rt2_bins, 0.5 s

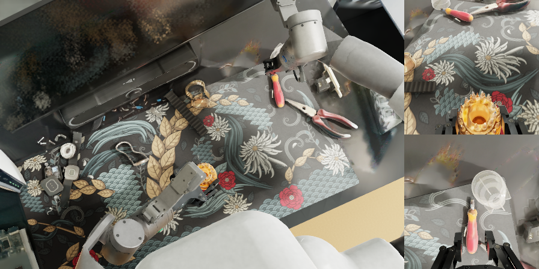R 421 -300 80, 15 -2 -99, -19 -98 -1, 29. L 274 -57 62, 30 -77 -56, -93 -36 0, 50. Camera 106 20 1149, 22 -10 -97, -39 -92 0

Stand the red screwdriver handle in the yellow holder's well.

0 132 128 122 129 134 123 156 119 135 126 128 129 125 225
